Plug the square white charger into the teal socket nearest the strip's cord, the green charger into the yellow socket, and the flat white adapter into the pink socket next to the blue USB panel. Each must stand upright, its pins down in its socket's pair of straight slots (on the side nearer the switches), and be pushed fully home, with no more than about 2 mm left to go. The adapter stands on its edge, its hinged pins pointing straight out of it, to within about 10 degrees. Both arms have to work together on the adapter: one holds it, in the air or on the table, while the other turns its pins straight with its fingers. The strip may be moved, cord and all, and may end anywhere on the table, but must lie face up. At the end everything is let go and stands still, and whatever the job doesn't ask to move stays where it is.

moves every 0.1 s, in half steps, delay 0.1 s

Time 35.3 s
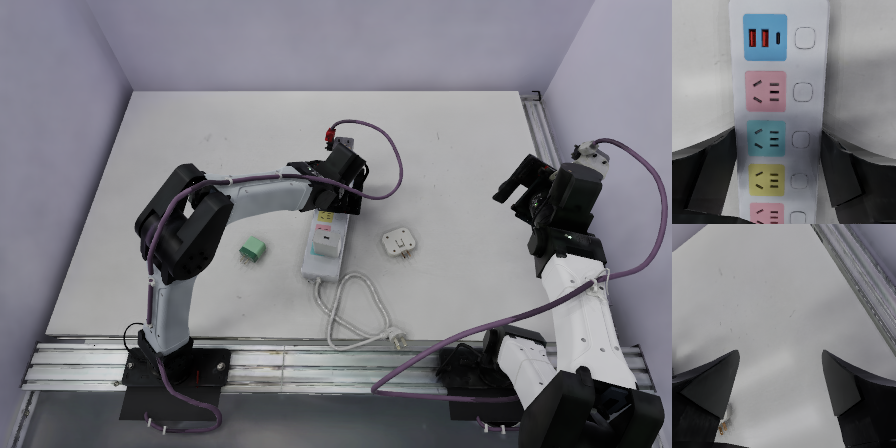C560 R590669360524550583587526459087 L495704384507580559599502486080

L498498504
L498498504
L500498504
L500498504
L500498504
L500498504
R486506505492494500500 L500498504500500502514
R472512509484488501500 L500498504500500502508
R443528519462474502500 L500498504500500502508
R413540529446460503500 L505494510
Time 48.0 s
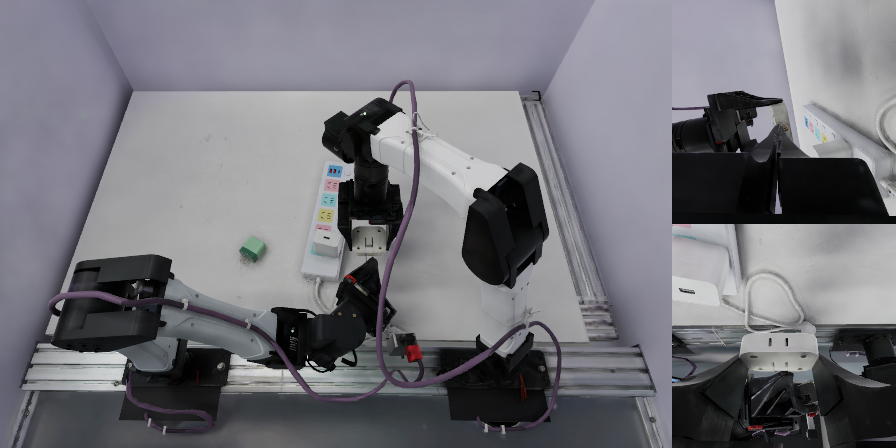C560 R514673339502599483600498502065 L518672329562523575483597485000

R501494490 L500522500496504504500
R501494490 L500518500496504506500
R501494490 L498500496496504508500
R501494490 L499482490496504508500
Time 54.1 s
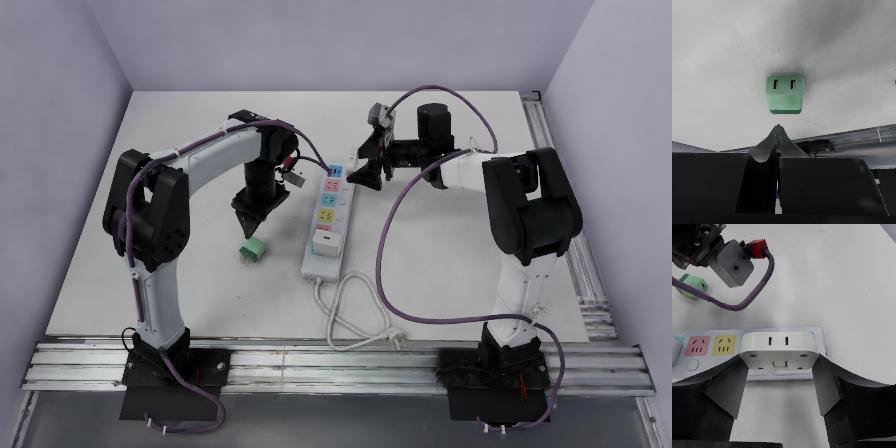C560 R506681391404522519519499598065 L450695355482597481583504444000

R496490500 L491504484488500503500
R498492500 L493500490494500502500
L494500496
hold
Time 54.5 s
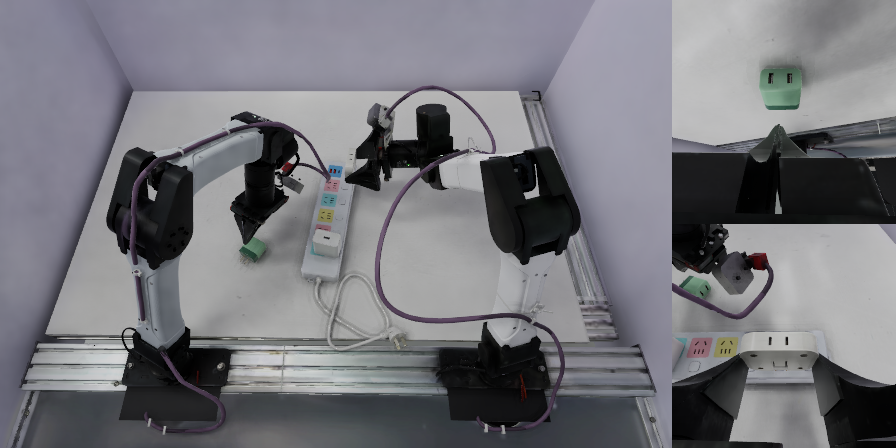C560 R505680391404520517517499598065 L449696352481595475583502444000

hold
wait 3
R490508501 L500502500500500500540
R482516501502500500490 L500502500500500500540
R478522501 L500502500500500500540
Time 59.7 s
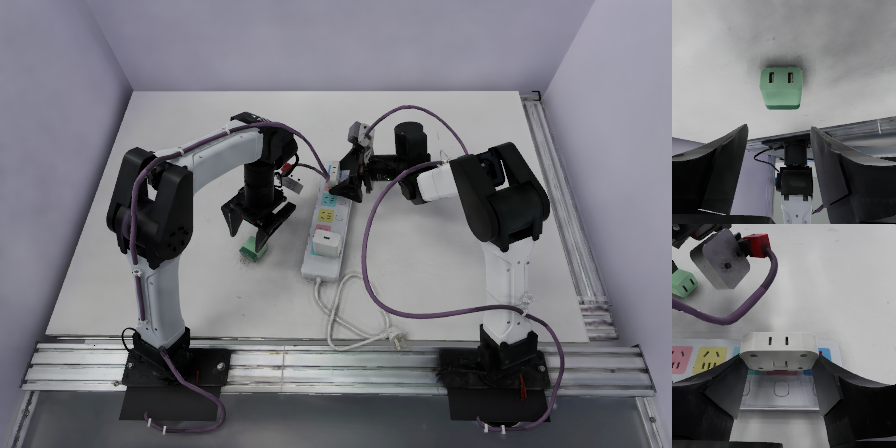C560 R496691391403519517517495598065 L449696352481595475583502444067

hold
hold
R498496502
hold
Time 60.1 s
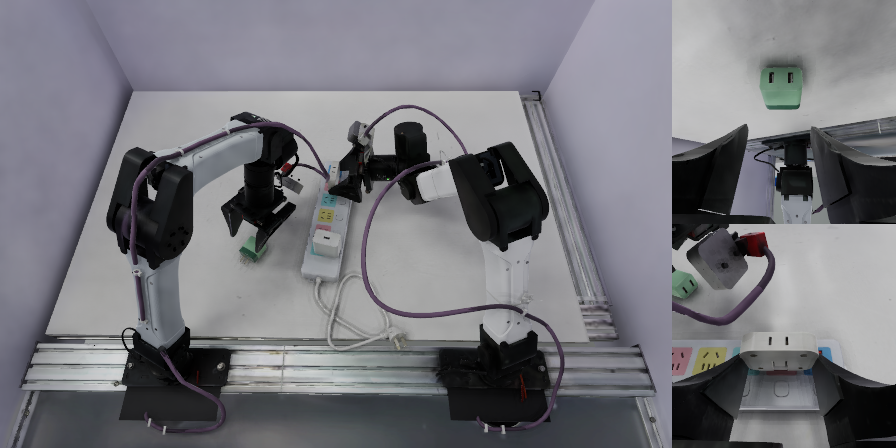C560 R496691391403519517517497598065 L449696352481595475583502444067

hold
hold
hold
hold
R500510498
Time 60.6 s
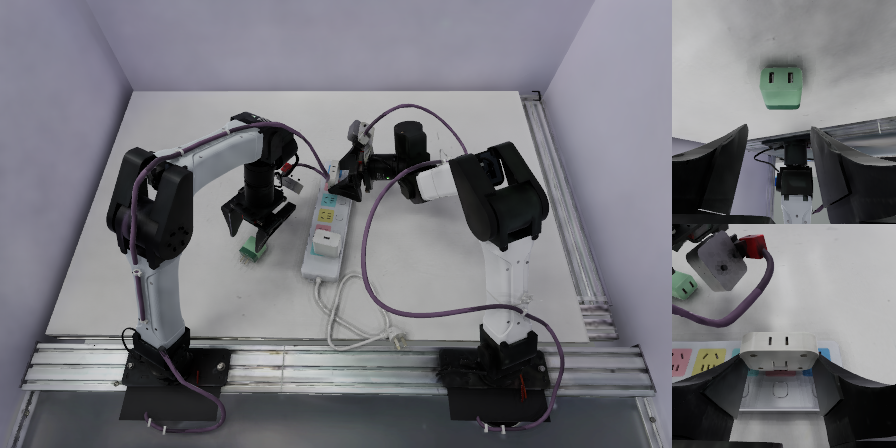C560 R496691392403519517517497598065 L449696352481595475583502444067

R502520498498500498490
R504530496494502496490
R504536494492502494490
R508544492490504495490
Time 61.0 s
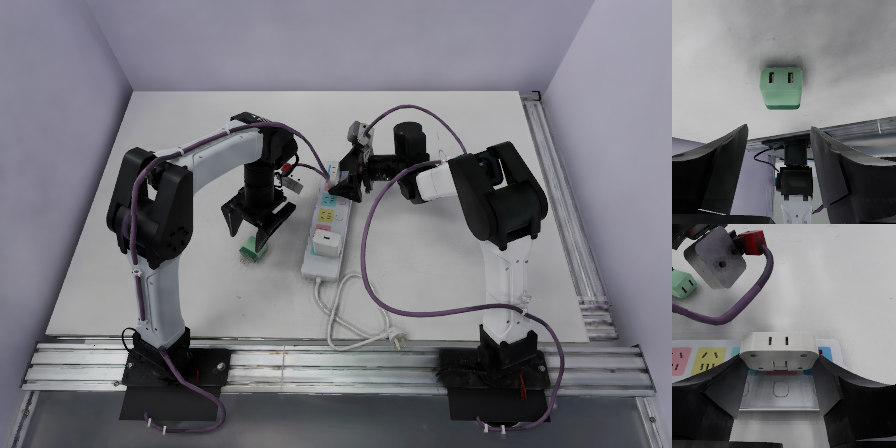C560 R496692391403520517517498598065 L449696352481595475583502444067

R509554487486504493490
R511564485482506491490
R513572481479506489490
R513572481479506489490
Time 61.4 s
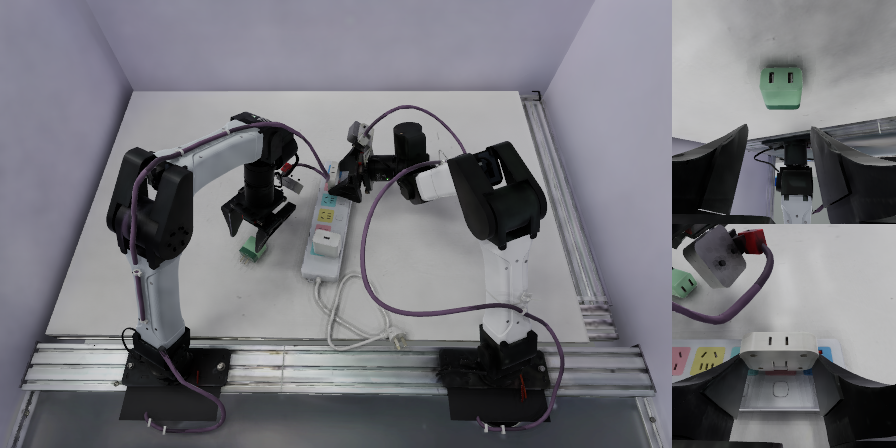C560 R496692392403520517517498599065 L449696352481595475583502444067

R513568481479506489490
R513562481479506489490
R513562481479506489490
R507536488490504495490
R502508496498500498490
R500502498500500500490
R500498500504500502490
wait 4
R500500500502500500515
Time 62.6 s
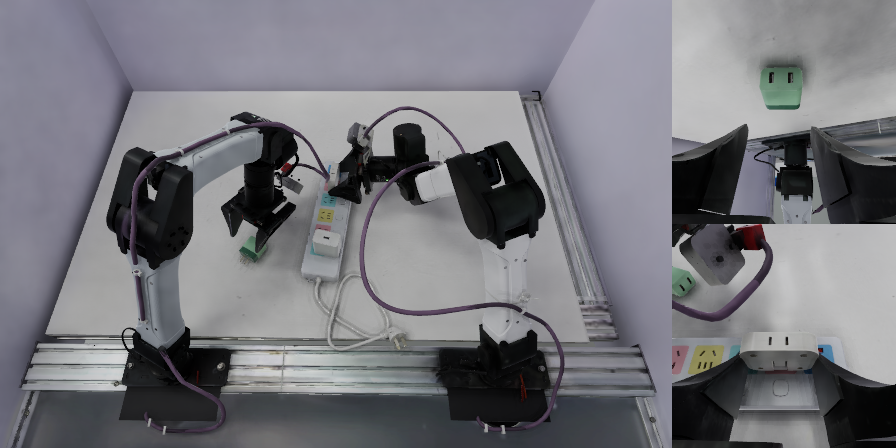C560 R496693392403520517517498599065 L449696352481595475583502444067

R500500500502500500515
R500500500502500500514
hold
hold
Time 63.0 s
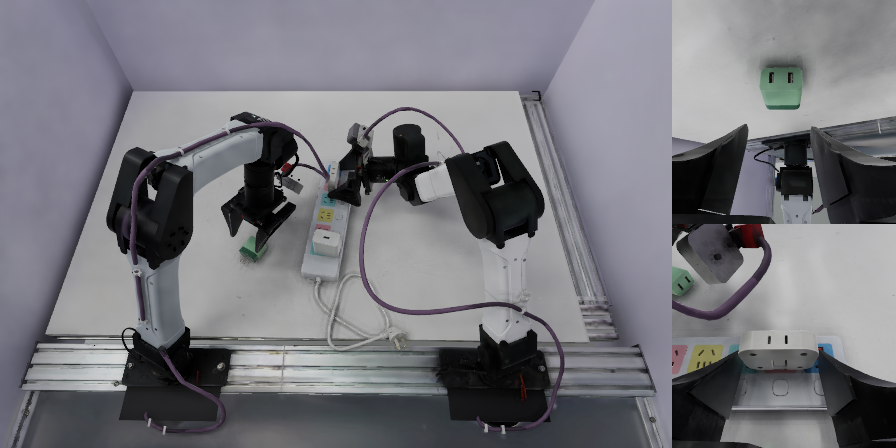C560 R496694392404520518517498598078 L449696352481595475583502444067

R500496498
hold
hold
R500496498
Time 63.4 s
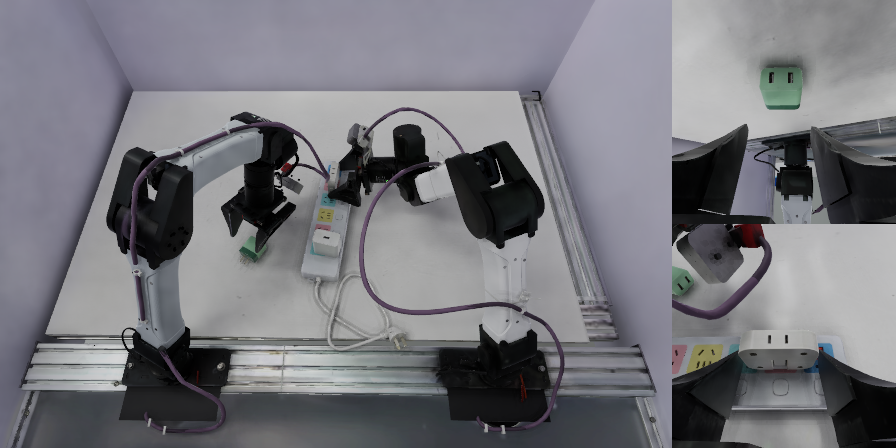C560 R496694392404520518517498598078 L449696352481595475583502444067

R500492500 L498506498
R500488500 L498512496500498500500
R500462500 L498530494500496500500
R500438500 L500542496502494498500
R500438500 L502536500504494498500
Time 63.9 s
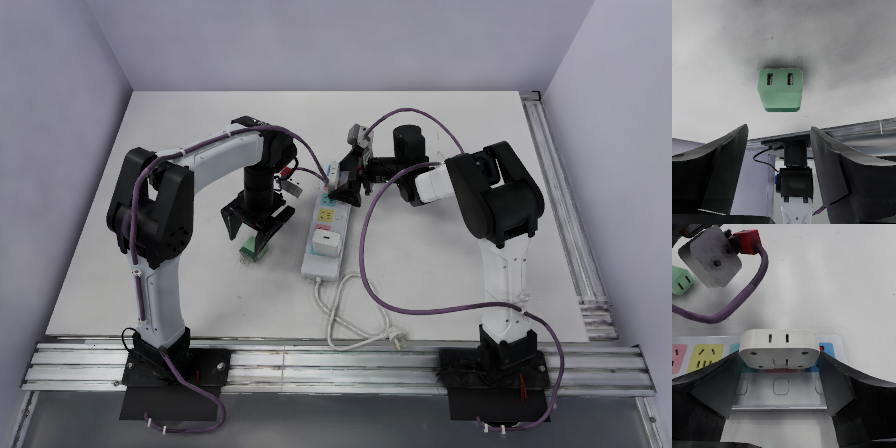C560 R496694391404520517517498598078 L448698351480594474583502444067

R498420502 L504532504504494498500
R498414504 L509528510506496498500
R498418506 L508526508504496498500
R496418508 L506526506
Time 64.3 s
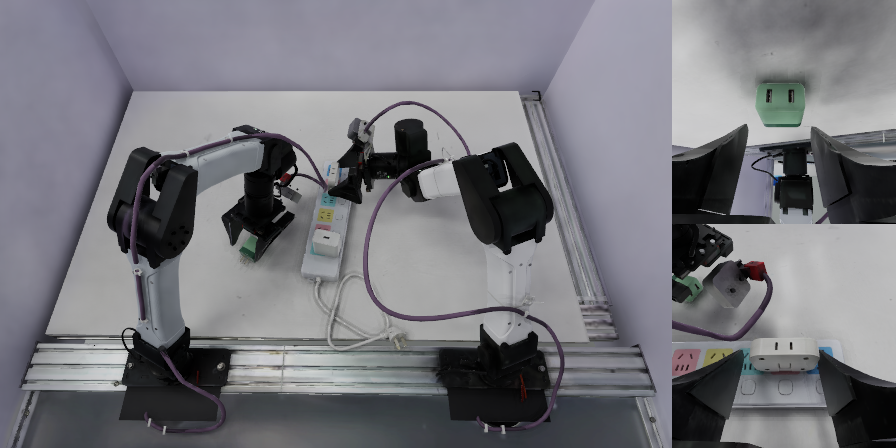C560 R496688390404521517517499598078 L448703350480595474584502445067

R496422508 L506522506
R498432506 L506518504
R498436506 L504516504
R498438506 L504514504
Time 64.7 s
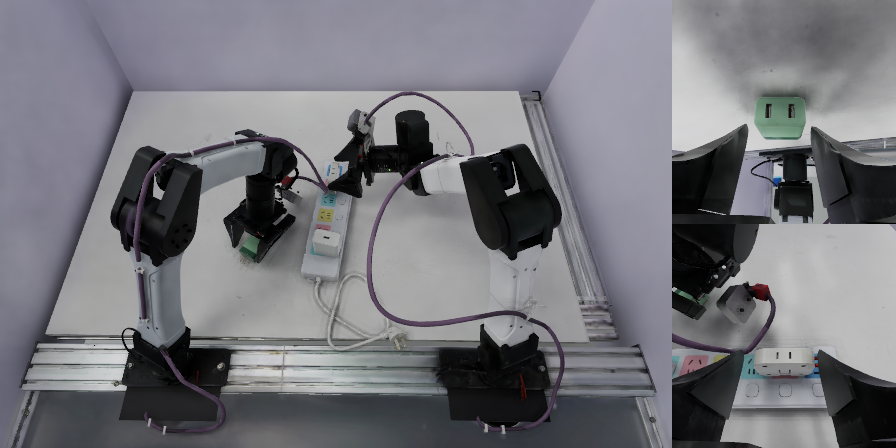C560 R496683391404521517517500598078 L448706350480595474584502445067

R496436508506500502500 L504514504
R498432508506500504500 L504516502
R496432508508500504500 L504514502
R498438508508500504500 L504510502
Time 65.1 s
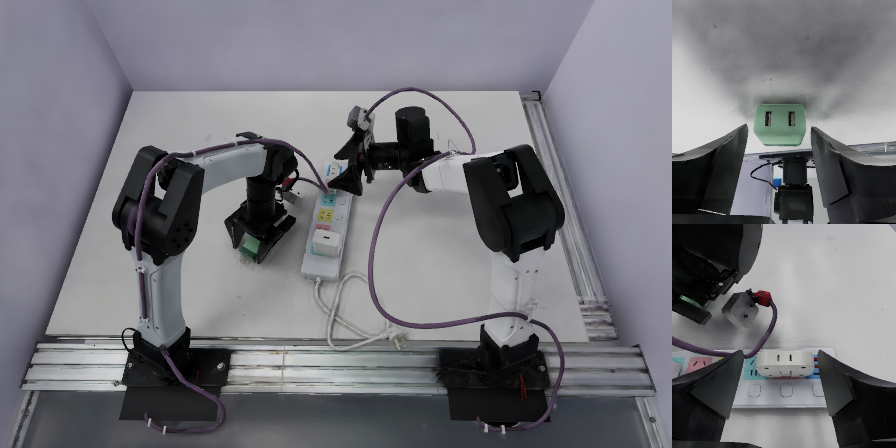C560 R496681391404521517517500598078 L448707351481595475584502445067

R498444508506500502500 L504506504
R498448508506500502500 L504504502
R498450508506500502500 L504504502
R498450506508500504500 L504502500
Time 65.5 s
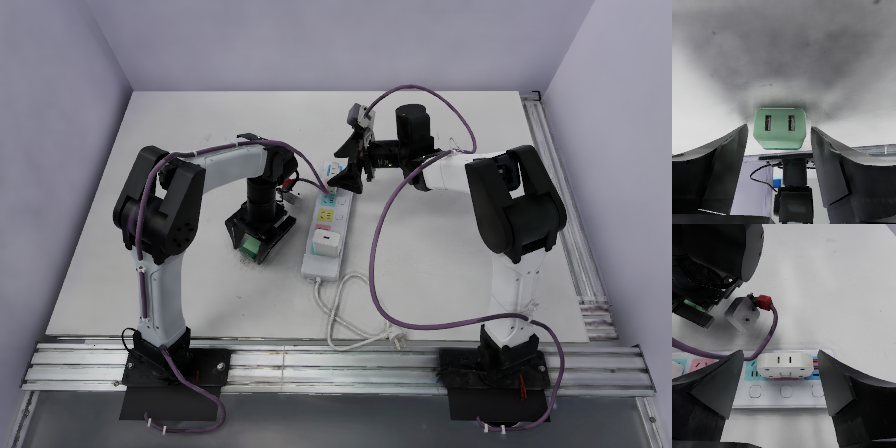C560 R496680391404521517517501598078 L448708351481595475584503445067

R498450508508500504500 L502502500
R498452508510500503500
R498466506506500502500
R500490502
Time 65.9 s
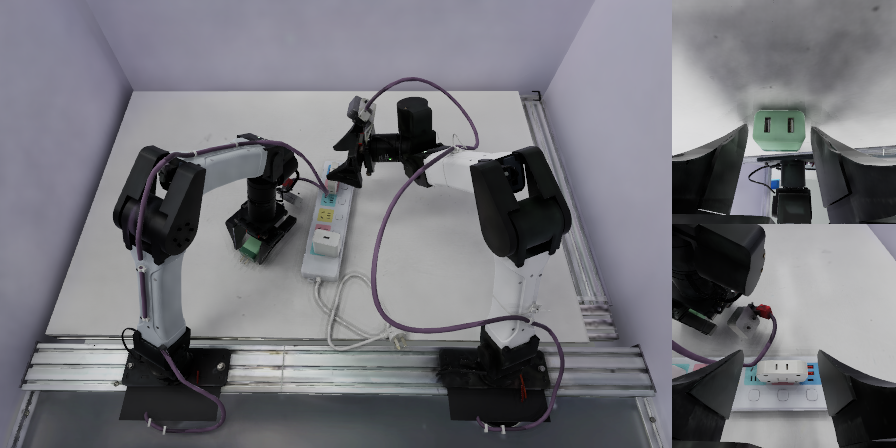C560 R496674392403519518517497598078 L449708351481595475584503446067

R502510498
R502516498
R500514498
R500512500
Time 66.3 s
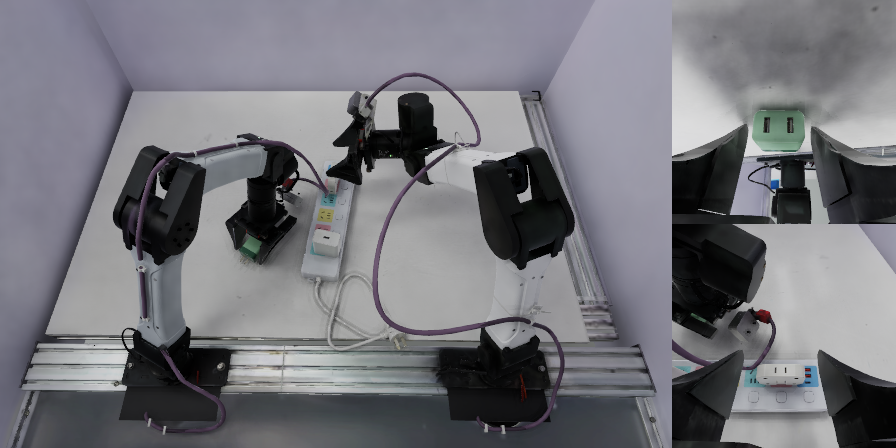C560 R496673392403519518517496598078 L449708351481595475584502447067

R500512500
R500512500
R500512500
R500512500
R500510500
R500510500 L500500500500500500460
R500510500 L500500500500500500460
R500510500 L500500500500500500460
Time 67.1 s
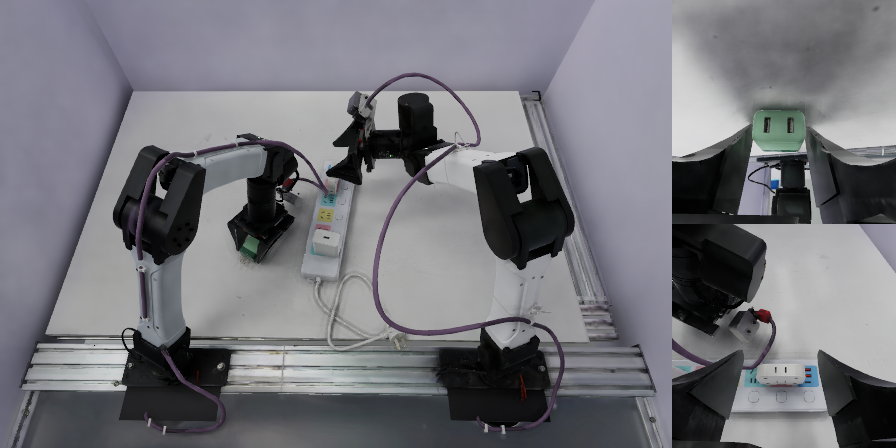C560 R496673392403519518517496598078 L449708351481595475585502447041

R500510500 L500500500500500500460
R500506500 L500500500500500500460
L500500500500500500460
hold
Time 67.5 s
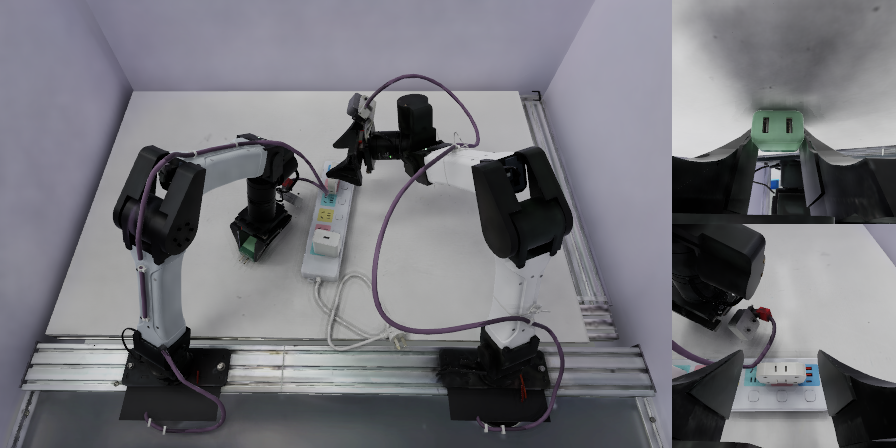C560 R496674392404520518517497598078 L449708351481595475585502447041

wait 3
R512500507500504500500 L500486500
R525500517500506500500 L500472500
R560500539500516500500 L506444502500504494490
R589500557500522502500 L510416503499506488490
R616500570500530502500 L529406511500514468490
R624500570500530500500 L543402514501520450490
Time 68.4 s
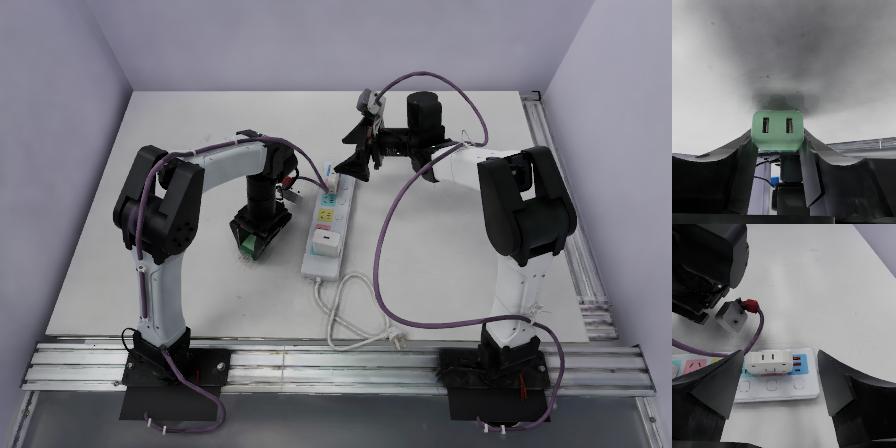C560 R506674399406520527527497596078 L450704351484595473584499446041

R595502549500522500500 L555410515502528432490
R568502532500516500500 L565416519504536422490
R535502514500508500500 L571424522510540415490
R512502503 L575426526515544411490
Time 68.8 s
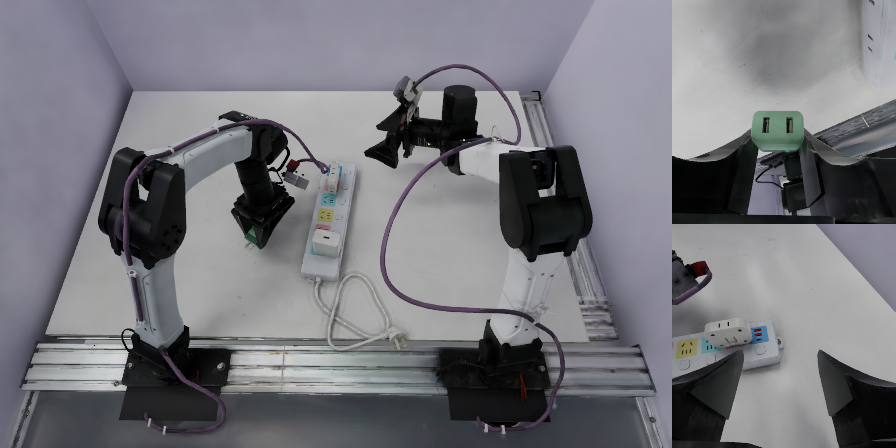C560 R519674405409519537537496593078 L456697353507596472576477439041

R506502502 L580424532525544411490
R506502502 L582420542535544408490
R506502502 L585418550543542406490
R506502500 L583416554549542405490
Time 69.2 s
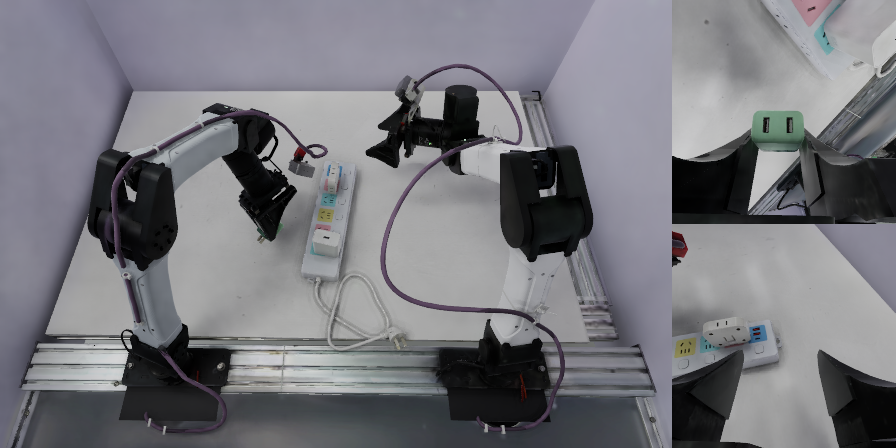C560 R520674405409519538538496593078 L466691356540587472549454426041

L579416554553540407490
L575416552557540407490
L569416548561538409490
L564416545565538410490
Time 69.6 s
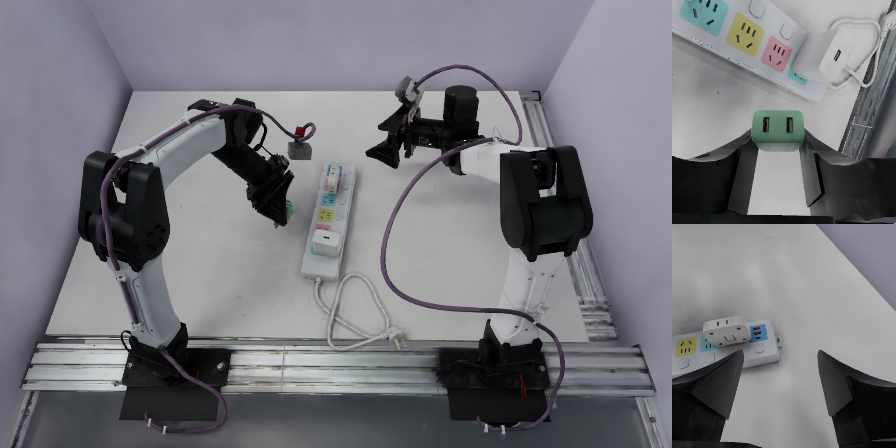C560 R520674405409520537538497593078 L473686362564574478523454414041

L558414541567534412490
L554410541571534412490
L550420533566528422490
L546430530561524433490
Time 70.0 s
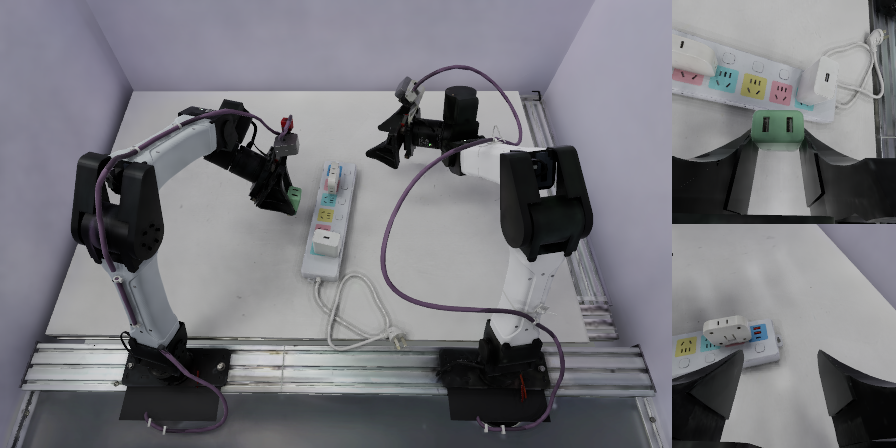C560 R520674405409520537538497593078 L479680368585550483496474403041

L545456518547516449490
L543472512538512462490
L540486508529508472490
L541488510525506477490
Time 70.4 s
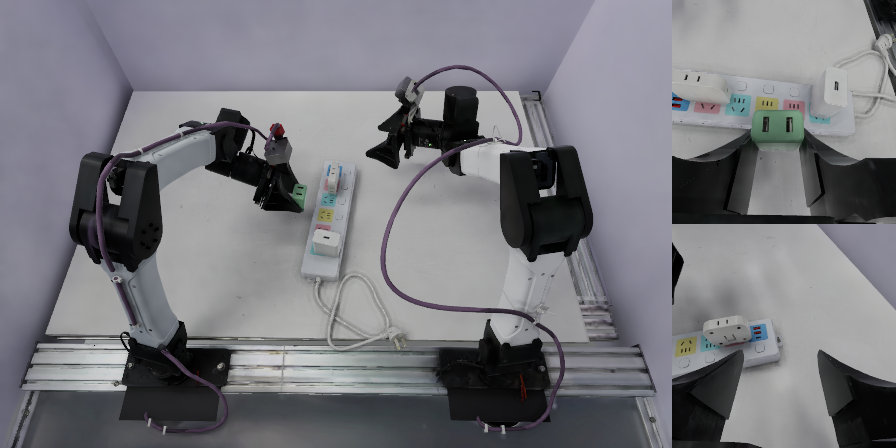C560 R520674405409520537538497593078 L482683369590540485490486401041

L540482508521506479490
L538478504517508481490
L530468504513508483490
L524464503511506485490
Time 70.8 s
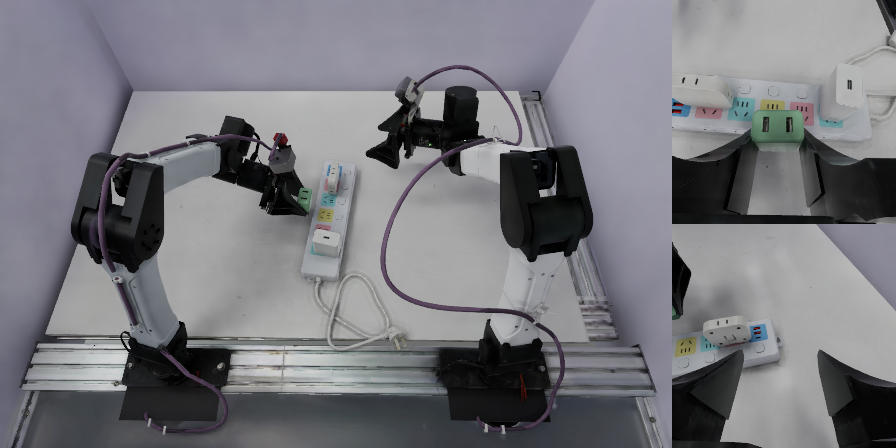C560 R520674405409520537538497593078 L484686370591538488490493401041

L522466501509506485490
L522466499507506486490
L520466497507508486490
L520468495507508488490
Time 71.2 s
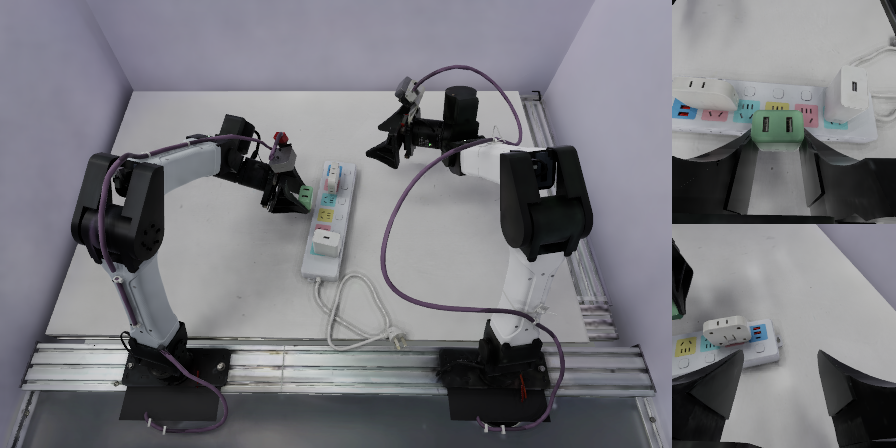C560 R520674405409520537538497593078 L485686371592538488490494401041

L518470495505506488490
L514474497508504492490
L506478502506502494490
L502484502
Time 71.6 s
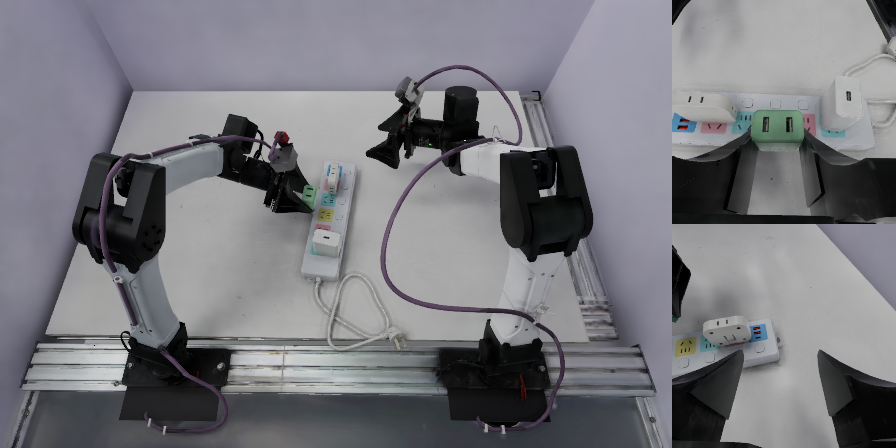C560 R520674405409520538538497593078 L487684370593534486487495401041

L498488502
L498492502
L498496502
hold
